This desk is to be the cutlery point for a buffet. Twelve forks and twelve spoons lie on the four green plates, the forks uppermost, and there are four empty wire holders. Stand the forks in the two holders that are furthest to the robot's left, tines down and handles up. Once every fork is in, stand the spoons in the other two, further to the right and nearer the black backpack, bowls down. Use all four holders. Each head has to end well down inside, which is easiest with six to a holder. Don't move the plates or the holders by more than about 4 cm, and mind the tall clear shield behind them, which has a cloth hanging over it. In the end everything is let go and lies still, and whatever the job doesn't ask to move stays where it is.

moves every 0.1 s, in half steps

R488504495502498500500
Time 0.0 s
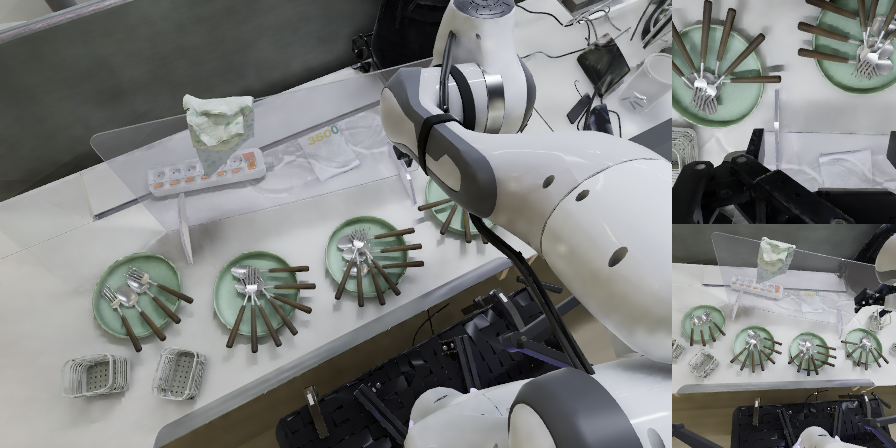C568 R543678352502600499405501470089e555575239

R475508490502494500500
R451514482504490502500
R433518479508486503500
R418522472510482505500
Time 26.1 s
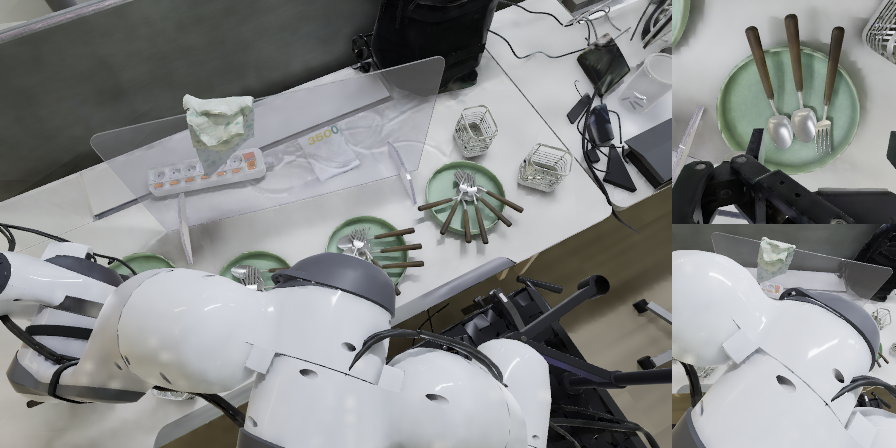C568 R386714286494599509423501437089e496602251

hold
hold
hold
hold
R499518490498502506460
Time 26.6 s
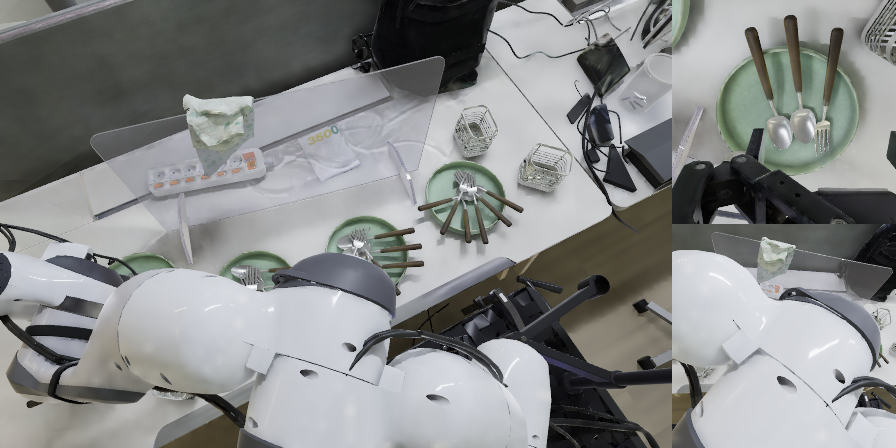C568 R386714286494599508423501437089e496601251

R502536480495500512460
R507556466493500517460
R511570457492500521460
R514574451490500523464
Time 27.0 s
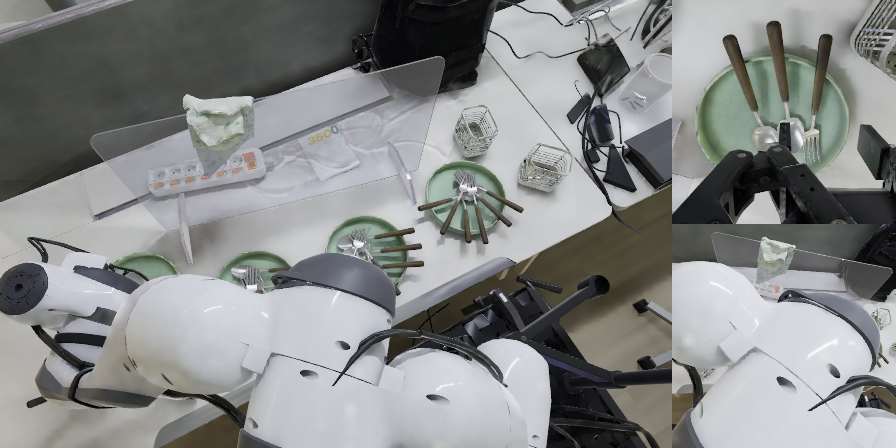C568 R386722282484599506423492437049e496602251

R516574449490500523474
R516574453490500521484
R513576457490500521495
R507576464491500517500
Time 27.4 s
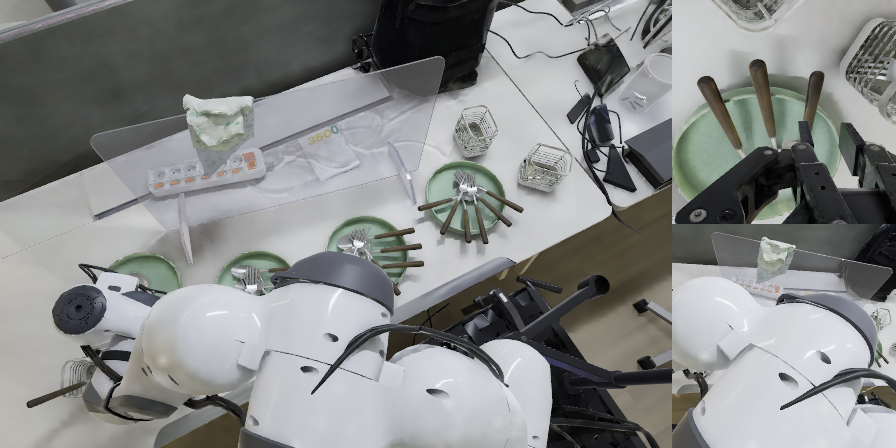C568 R389732275473596503424481438028e496602251

R500572472491500513500
R494566477493500512500
R487546485493500508500
R485540487494500506500
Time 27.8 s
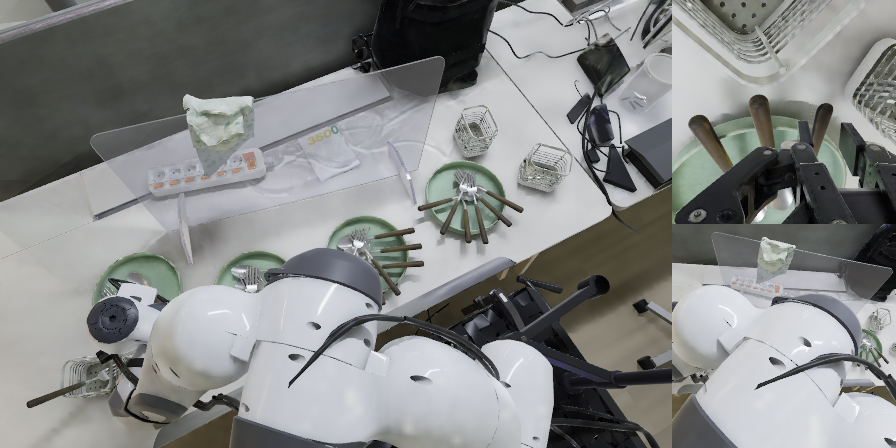C568 R390741272469595501425476438028e494605253

R483534489494500506500
R483532491496500506500
R483532491496500504500
R485530491
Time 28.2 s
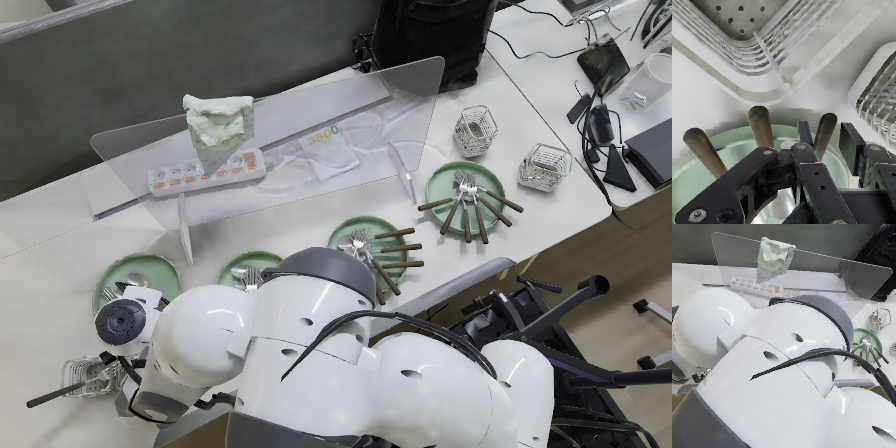C568 R390744272467595501425475438028e492607254

R483530491
R481530493
R479530492
R477526492
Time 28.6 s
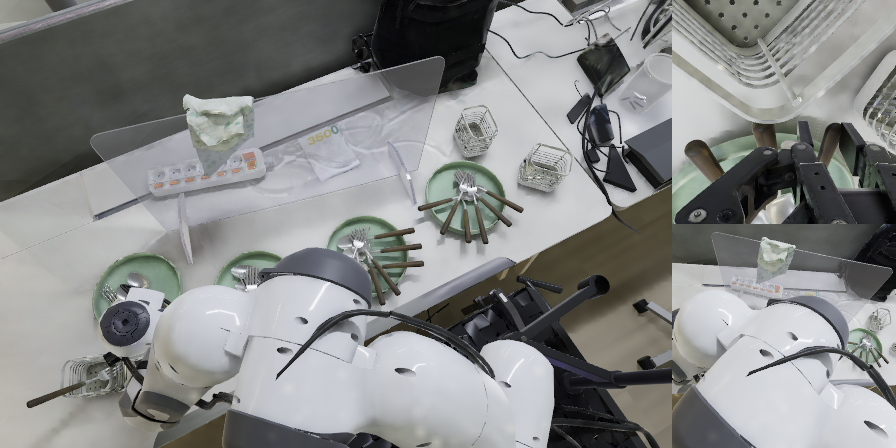C568 R391746272468595501425475439028e491608255

R477520492
R474516494
R474514494
R474512494
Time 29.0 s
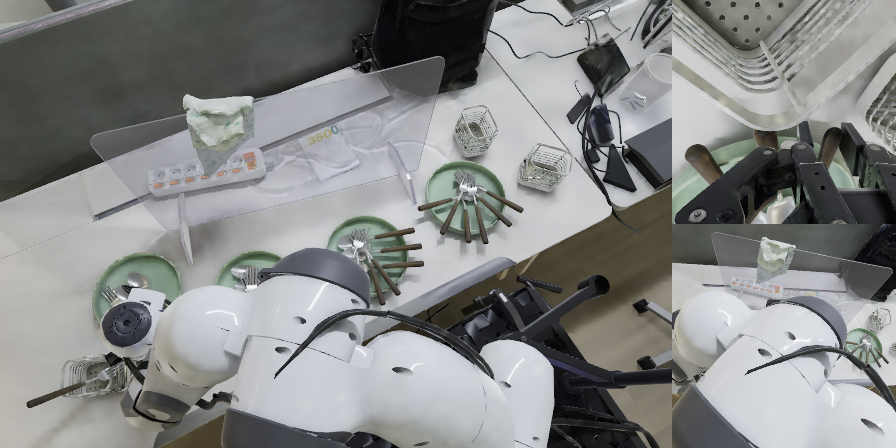C568 R391747272467595501425475439028e491609255

R474512494
R478512494
R484512499
R492508501
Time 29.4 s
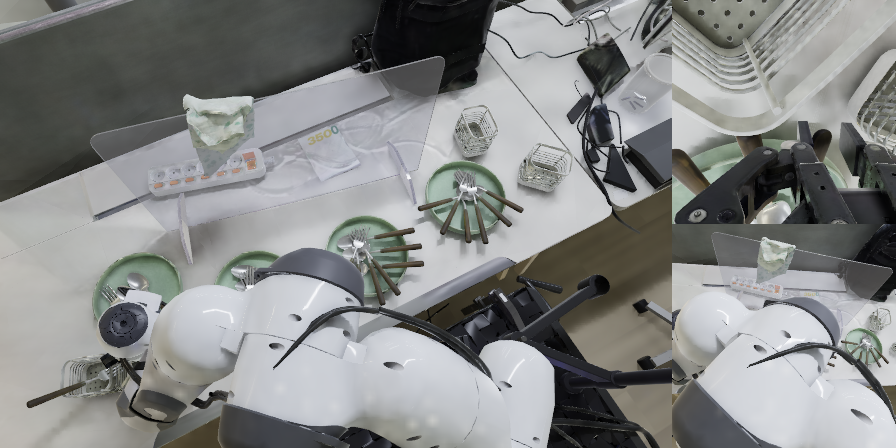C568 R388749271466594499426473439028e490611256

R498502502
hold
R504496498
R504496496
R504496498
R506496498
R506496498
R506496498
R506496498
R506496498
R506496498
R506496498
